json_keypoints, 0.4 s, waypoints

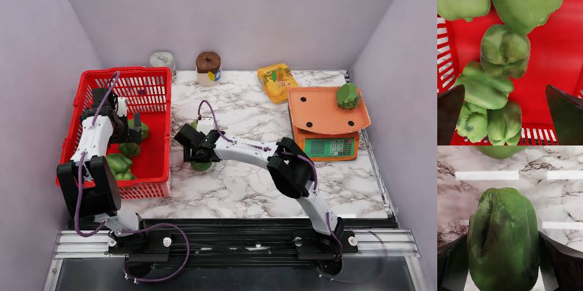R 308 111 49, 55 11 -83, 4 -99 -10, 76. L 328 383 120, 39 7 -92, 11 -99 -3, 100. Camera -159 45 959, 49 0 -87, 0 -100 0
{"right": {"points": [241.7, 97.8, 148.4, 305.6, 158.6, 53.9, 309.8, 63.1, 44.1]}, "left": {"points": [281.2, 374.4, 230.2, 334.9, 323.5, 118.2, 321.3, 443.1, 122.0]}}

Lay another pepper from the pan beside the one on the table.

{"right": {"points": [249.9, 108.6, 141.5, 321.4, 150.5, 50.4, 322.5, 95.6, 42.9]}, "left": {"points": [281.1, 374.5, 230.3, 334.8, 323.3, 118.2, 321.1, 443.5, 122.1]}}
